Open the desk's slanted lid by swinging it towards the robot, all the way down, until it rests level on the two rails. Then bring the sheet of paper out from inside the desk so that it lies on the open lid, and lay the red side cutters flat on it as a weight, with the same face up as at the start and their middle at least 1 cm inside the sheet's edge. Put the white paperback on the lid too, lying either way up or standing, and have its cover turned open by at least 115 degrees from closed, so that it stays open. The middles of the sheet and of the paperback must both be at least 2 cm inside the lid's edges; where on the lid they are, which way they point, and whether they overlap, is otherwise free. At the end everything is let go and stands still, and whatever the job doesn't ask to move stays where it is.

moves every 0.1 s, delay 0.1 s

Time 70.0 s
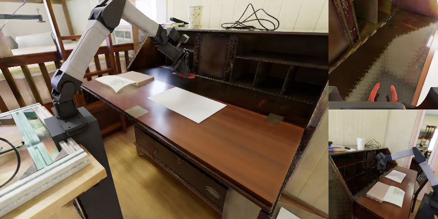C529 R529563446581554477475496403048

R499473445502493496490
R500471447503492494490
R501469449503492493490
R502469448503492493490
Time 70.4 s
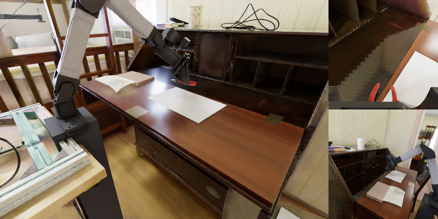C529 R526564420581556482481495402048

R502473452503492493490
R503477456503492493490
R504485469503493493490
R505492480502494493490
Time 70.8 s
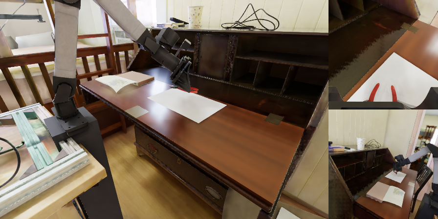C529 R524565401581557486486496401048

R506492491502495493490
R507489496502496493490
R510483499503498492490
R511481501503499492490
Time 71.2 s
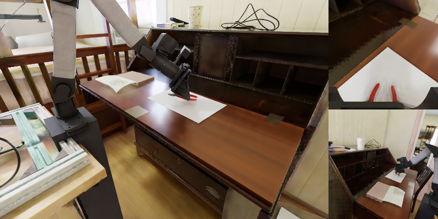C529 R523570397581558491491497400048

R511480502503500492490
R511478504503501492490
R511478504502501492490
R511477504502502492490
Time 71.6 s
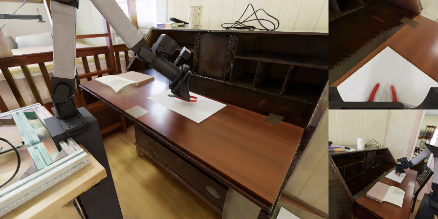C529 R523570396581558492492497400048

R511477504502502492490
R510479503502502493490
R509480503502502493490
R508483502502502494490
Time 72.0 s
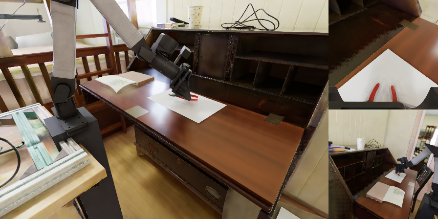C529 R524568397583555492492498400048

R505488502501501496490
R503494502
R503496502
R503497502
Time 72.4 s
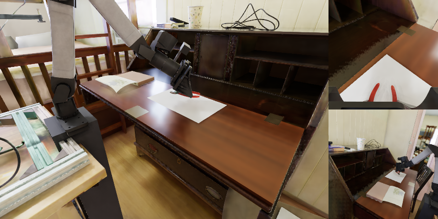C529 R525566396585553491491498400048

R503497502
R503497501
R502498501
hold
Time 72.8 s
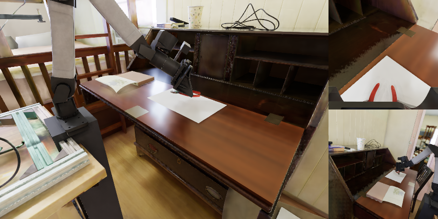C529 R526565396585552491490499400048

hold
hold
R500505500
R500510501
R498520500
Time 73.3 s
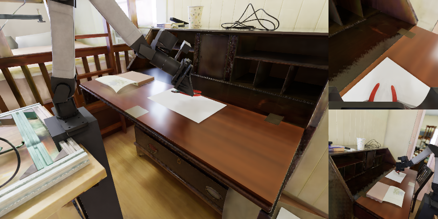C529 R527563397587549492490500400048

R495532499499500504490
R491540497498500506490
R487545495497500509490
R485541494497500508490
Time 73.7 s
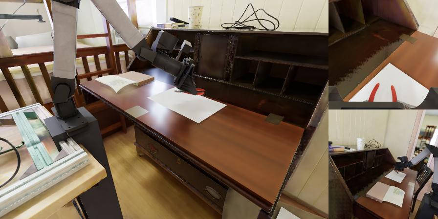C529 R530565398589546493490502401048

R485538494497500508490
R484536494497500509490
R484534494497500509490
R484532495497500508490
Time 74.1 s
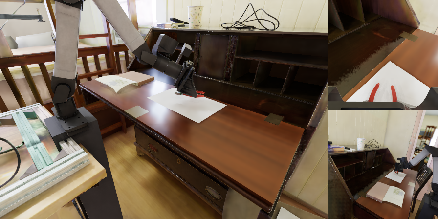C529 R530566398589546493490503401048

R484532495497499508490
R484532494497500508490
R484532494497500509490
R486527495497500508490
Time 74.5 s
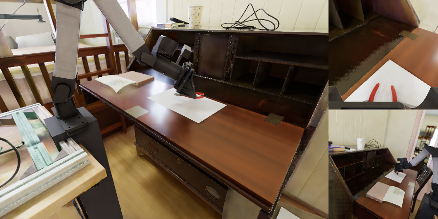C529 R529569398588547492490502401048

R492514497498500504490
R497504499
R499502499
R499502499
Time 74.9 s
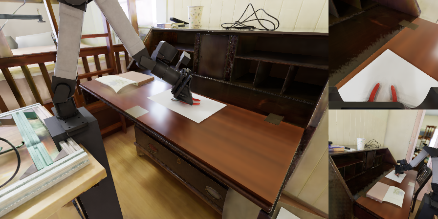C529 R526574397585551491490500401048

hold
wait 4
R499501500500500501521
R499501500500500501521
R499501501500499501516
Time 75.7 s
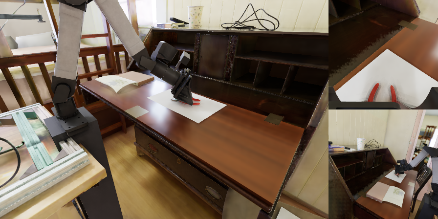C529 R526574396585551490489499401071

R499501502
R499501502
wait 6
R500493501500499500506
R500487501500499500506
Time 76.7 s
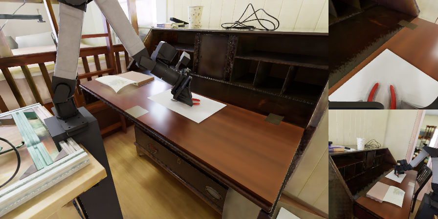C529 R526574396585552490489499401069

R500473501500499500505
R501460502
R498445504501500495500
R498431507503501491500
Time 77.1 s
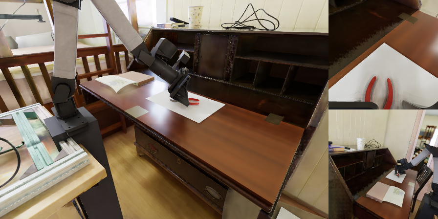C529 R520572395579561490491495400074

R492417511504501488500
R485412513504502487500
R488422511504503486500
R494434508504504486500
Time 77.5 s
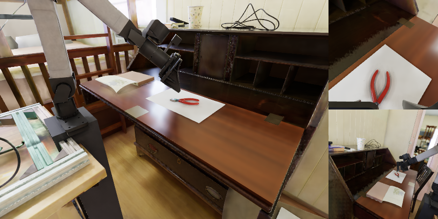C529 R512557397579561493494495400074

R500450504504505489500
R502460502503505491500
R508465502503504490500
R510467503503504489500
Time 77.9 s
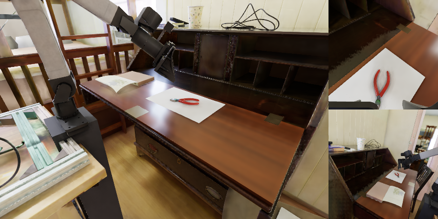C529 R508550398580559492494496400074

R511468503503504490500
R511469503503503490500
R511469503504503490500
R511470503504503490500
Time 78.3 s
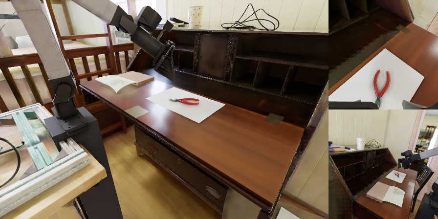C529 R508549398581558492493496400074

R510473503503503491500
R506482502502502494500
R502494500
hold
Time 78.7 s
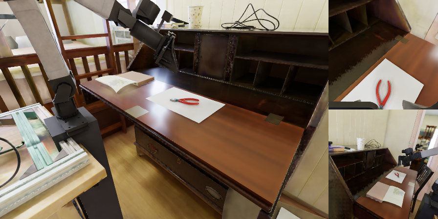C529 R510541399585552491490499400074

R500502499
R500502500
R499502500
R500502500
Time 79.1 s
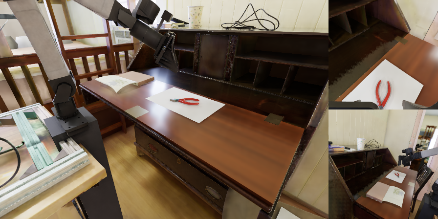C529 R511541399585551491490499400074

R500502500
R499502500
R499502500
R499502500
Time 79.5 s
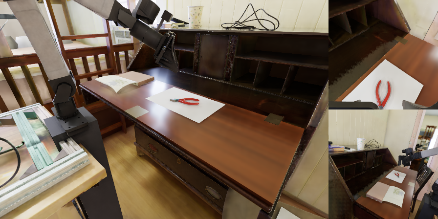C529 R511541399585551491490499400074

R499502500
R499502500
R499502500
R500502500
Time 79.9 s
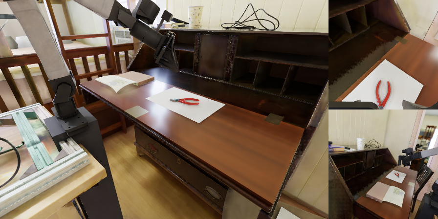C529 R511541399585551491490499400074

R500502500
R500502500
R499502500
R499502500
R499502500
R499502500
R499502500
R499502500
R499502500
R500502500
R500502499
R499502500
R499502500
done
